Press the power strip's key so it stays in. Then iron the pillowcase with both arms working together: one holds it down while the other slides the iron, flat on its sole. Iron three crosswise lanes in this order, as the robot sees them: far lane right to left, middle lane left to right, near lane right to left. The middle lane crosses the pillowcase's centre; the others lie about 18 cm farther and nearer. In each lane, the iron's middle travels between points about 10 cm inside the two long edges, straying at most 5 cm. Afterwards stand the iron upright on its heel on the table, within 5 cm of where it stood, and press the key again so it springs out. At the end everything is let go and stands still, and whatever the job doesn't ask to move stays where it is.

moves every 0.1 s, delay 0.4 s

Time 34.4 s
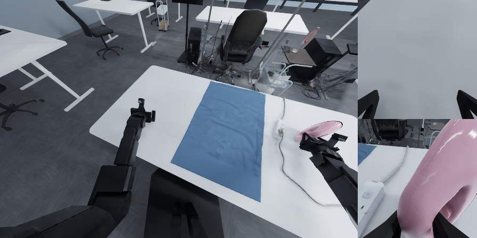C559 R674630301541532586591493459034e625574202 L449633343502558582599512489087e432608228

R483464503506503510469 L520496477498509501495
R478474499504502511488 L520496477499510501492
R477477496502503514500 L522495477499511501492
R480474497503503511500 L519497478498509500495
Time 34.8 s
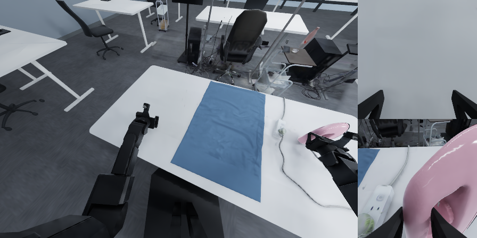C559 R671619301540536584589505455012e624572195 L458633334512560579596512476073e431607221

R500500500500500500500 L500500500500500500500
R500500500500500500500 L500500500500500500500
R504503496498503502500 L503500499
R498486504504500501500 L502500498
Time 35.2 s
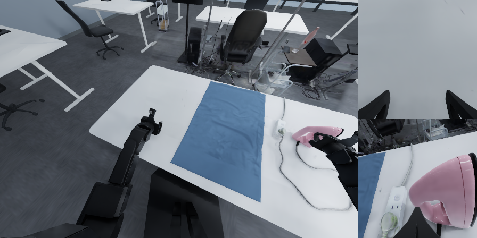C559 R664614299538544581585519450000e622572190 L467633325522563575592511464064e429606217

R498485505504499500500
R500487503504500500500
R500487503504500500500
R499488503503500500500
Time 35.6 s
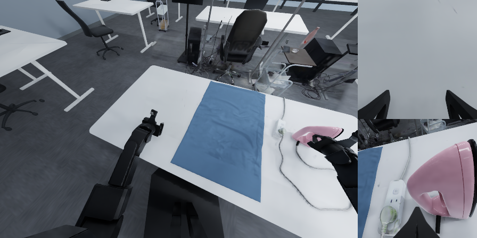C559 R664618298538547580585517450000e622572190 L467633326522562575593511464064e429606216

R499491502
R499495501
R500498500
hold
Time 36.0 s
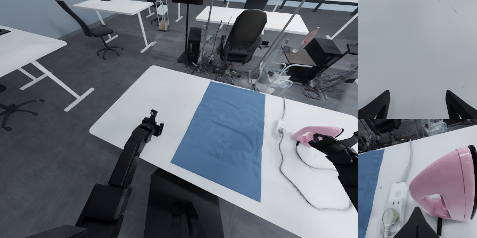C559 R664616298538546581585518450000e622572190 L467633326522562575593511464064e429606216

hold
R500500501e500500501
R500503502499502499500e500502503
R500507504498505499500e500504507
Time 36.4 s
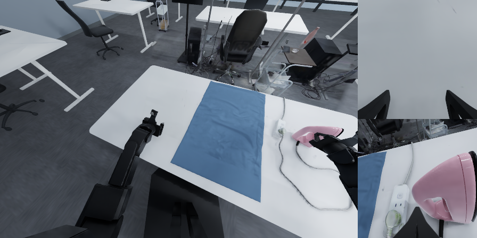C559 R664615299538545581585519450000e622572190 L467633325522562575593511464064e429606216

R496511508497506498500e501506511
R492511512497506497500e501508516
R490512512496507497500e501509518
R490512511495509496500e501510520
R488510512496509495500e500510523
R486506512496509494500e500510524
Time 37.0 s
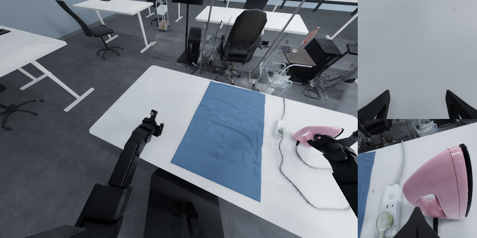C559 R666619299548547574579515440000e622573193 L467633325522563575592511464064e429606216

R485504509496509494500e500510524
R483501509497509494500e499509524
R484498508497509493500e499509524
R483496508498507493500e499508523
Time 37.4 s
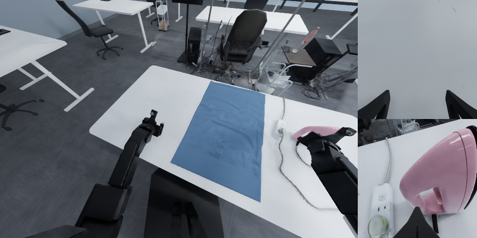C559 R664623300563548561568504427000e623577200 L467633325522563575592511464064e429606216

R483495506499507493500e498507521
R484495504499506494500e498506518
R485495505500504495500e498505516
R488494504500503496500e498504512
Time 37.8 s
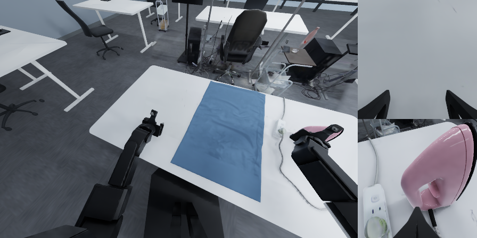C559 R661622300576544547555494417000e623579208 L467633325522563575592511464064e429606216

R491497504e498503508
R494498505e498502505
R495500504
R496500504
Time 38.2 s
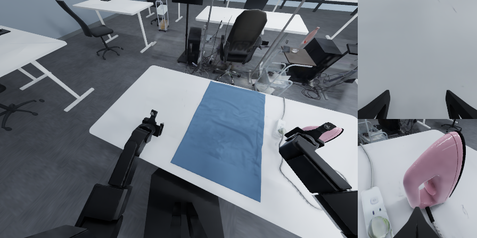C559 R657620299584538539546488412000e623581214 L467633325522563575592511464064e429606216

R496500504
R496500504
R497500503
hold
hold
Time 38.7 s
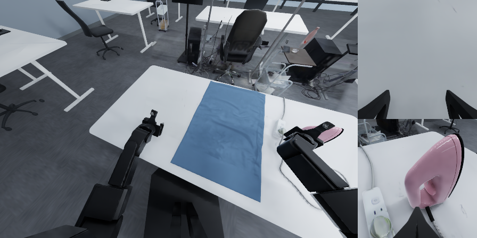C559 R657620300584538540547488412000e623581215 L467633325522563575592511464064e429606216

hold
hold
R501501501500502500540
R503502502500503500540
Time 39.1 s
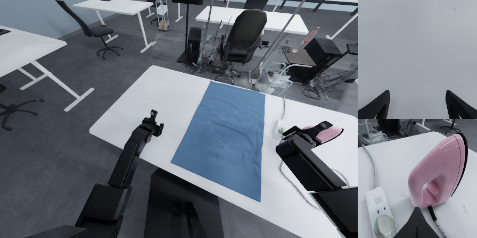C559 R656620301583538540547489413000e622582216 L467633325522563575592511464064e429606216

R506505505500504500540
R510509504499507500534
R511511505499508500521
R511511506499508500509
R513511505499509499500
R513511505499509499500
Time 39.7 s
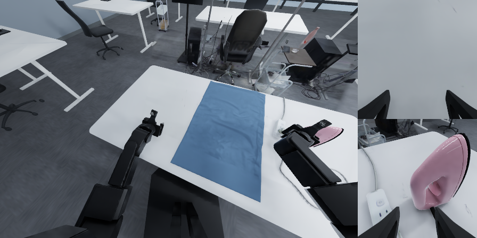C559 R657621303585538536542490410053e621584219 L467633325522563575592511464064e429606216

R514512504499509500500
R516512503498508500500
R519512501498508500496e489508516
R521511500499508500500e489507516
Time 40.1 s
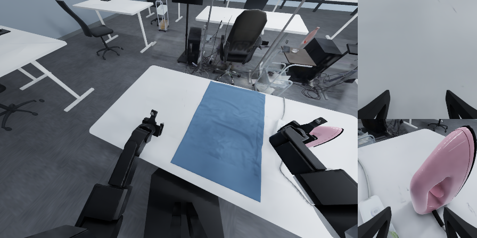C559 R660624306589538527532490406062e618587227 L467633325522563575592511464064e429606216

R514511495500507502500
R513510495499506502494
R514507496499505501494
R513507498500505501500
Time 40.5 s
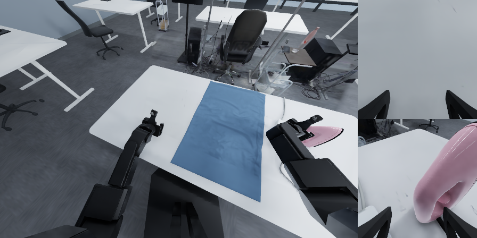C559 R666627309591536519524489404058e614589233 L467633325522563575592511464064e429606216

R511507496500504501493
R509508495500503502492
R509507496500502502495
R509506496
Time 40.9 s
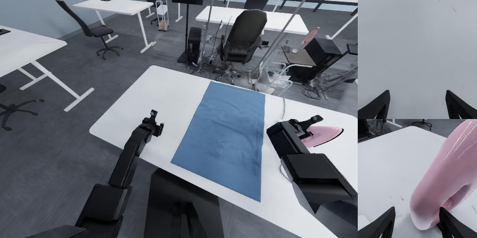C559 R670629309592537514519489403052e613590237 L467633325522563575592511464064e429606216

R509506496500503501500
R509505495500503501500
R506505496
R504504496
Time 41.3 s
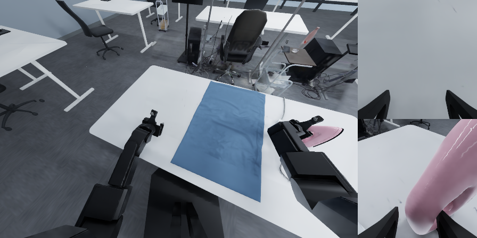C559 R672631309592537513519489402044e612590238 L467633325522563575592511464064e429606216

R503503496500502501460
R502502497500502501460
R502502497500501501467
R502502497500501501467
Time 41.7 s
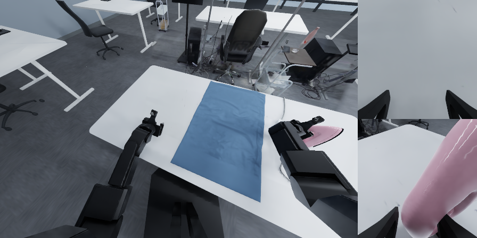C559 R674632309592537512517488402044e612590239 L467633325522563575592511464064e429606216

R502502497500501501467
R502501497
R502501497
R501501497
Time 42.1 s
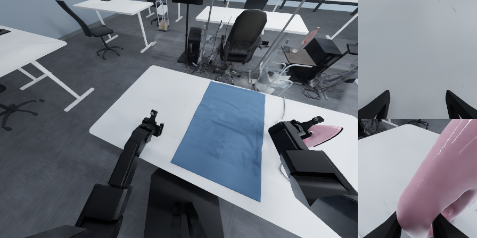C559 R674632309592537512517489402034e612590240 L467633325522563575592511464064e429606216

R501501498
hold
hold
R501501498
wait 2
R501493498500499500490
R500485498500497500490
R499479498500495499490
R498474500500494497490
R500474506502495496490
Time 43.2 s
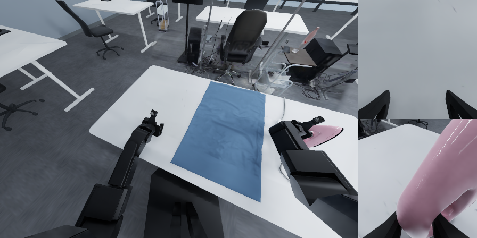C559 R674632309592538511516489402034e613590238 L467633325522563575592511464064e429606216

R501476511503496495490
R502479512503497496490
R502479512503498496490
R503478511503498495490
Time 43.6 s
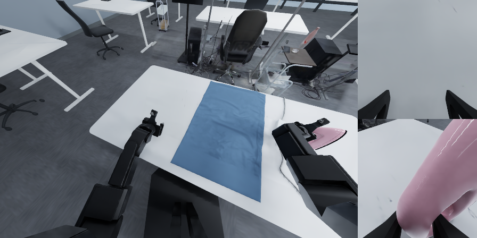C559 R673631304590543512519487403034e615588235 L467633325522563575592511463064e429606216

R503478512504498495490
R503481511503498496490
R502487507502499498490
R501494503
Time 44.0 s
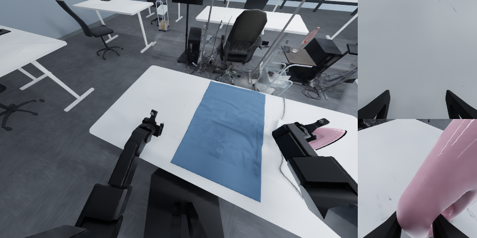C559 R673631304590542512519487403034e616588234 L467633325522563575592511464064e429606216

R500498500
hold
hold
hold
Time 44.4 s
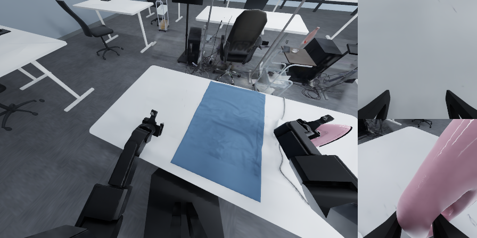C559 R674626307591539515521489403034e617587235 L467633325522563575592511464064e429606216

R497494498500497501490 L502499498
R495488497501495503490 L504499495500502500500
R493476493503490506490 L512499489499505500494
R491470489504488509490 L516497485499507500494
R487469487505488512490 L522495479499509500490
R483472489506489514490 L525495475498510500494
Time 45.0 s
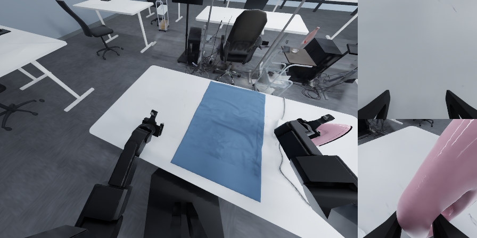C559 R672624308589541518524490404034e619585231 L467633324523563574592511463064e429606215

R480475490506489516490 L529495473498511499489
R480477488506490516490 L529494474498511499493
R490482492504494508490 L517495484499507499500
R490483492504494509490 L517494484500507499494
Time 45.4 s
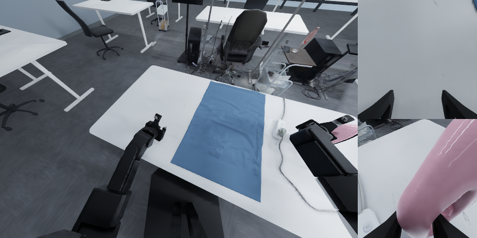C559 R667616302577554533540500408034e626578218 L475634316530566569587510452051e428605213

R484484491504492515490 L521495480499509500494
R491484489503495509490 L518496483499507500500
R490484494504495509490 L519496483499507499493
R481486498505493515490 L522495480499509500493
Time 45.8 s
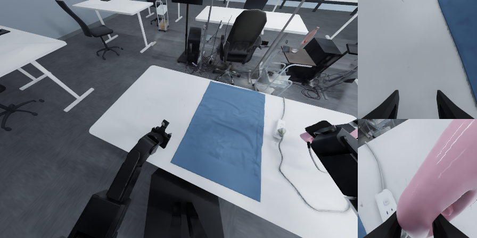C559 R660610300562565545549513414034e628572207 L483634309538568563581508442041e427605210

R486488496503496510490 L518495483500507500500
R483491501503498510490 L518496482499507499494
R472495507503497516490 L520496480499509500494
R478493508504498512490 L517496485500507500500
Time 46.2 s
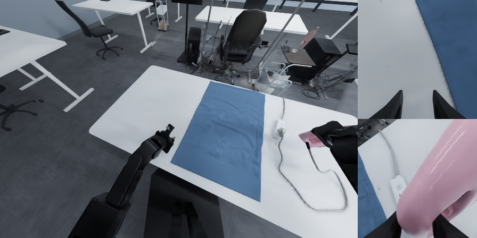C559 R654606297545572553554525420034e628570201 L491633300545569556574506433029e427604208

R479493513504499510490 L515496486499506500493
R473499516503500513490 L516496485499507501493
R467501520503499514490 L520495483500507499500
R464502521503499514490 L519495484500506499494
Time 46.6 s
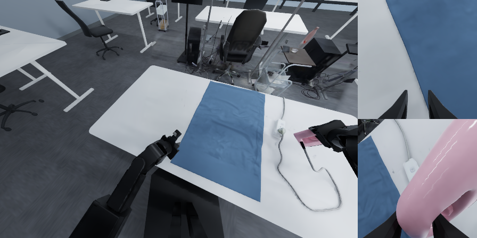C559 R646604299532577556553535422034e628570200 L499633293552570549566504425023e427604207

R464504521502500514490 L518497483499507500494
R461505524502500515490 L520495484499507499500
R471503517502499511490 L515494491500504499500
R473503518502499512490 L516495491500503499500
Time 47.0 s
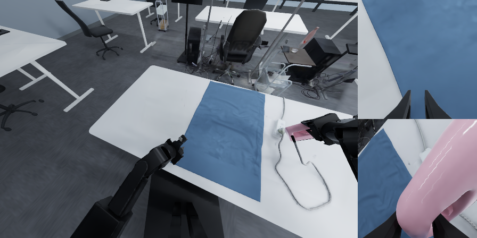C559 R637603305522579557546543422034e627574207 L504634286555572543559503420013e427604207

R470506520502500514490 L520496489500504499500
R466506528503500516490 L523496485499505498500
R470512529502500518490 L523498487499505498492
R476516531501501518490 L522502488500504499492
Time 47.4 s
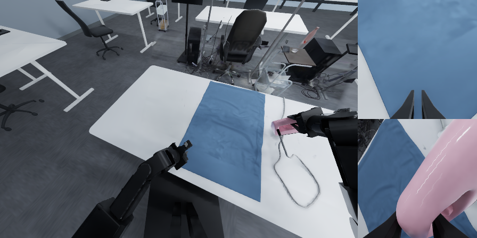C559 R627604311512581558538550422034e624580216 L508634281556574537553502415008e428604207

R483514528501502516490 L520502490500503499500
R487516529501502516490 L520505490
R492519532501502517490 L519507492
R494519532501502517490 L519507492498501499500
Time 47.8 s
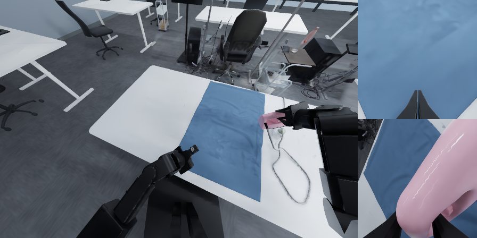C559 R618606323498579561528560425034e619585225 L516634276559573533547502412000e431605206

R498519532501503517490 L518508492
R503519532502504517490 L516508495
R505520534502504517490 L517509494
R500514522501502513490 L514505495
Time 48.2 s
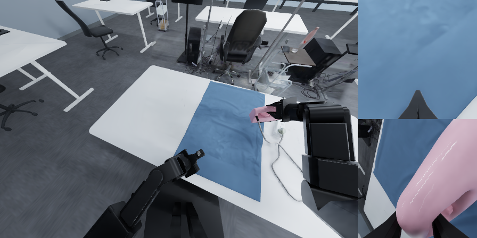C559 R615611335486576563516565425034e614589235 L522636272561573531545501411000e434606205

R499516522501502513490 L511506496
R499516527502502515490 L510507498
R500516531502503517490 L511509497
R497512523502502513490 L510506497
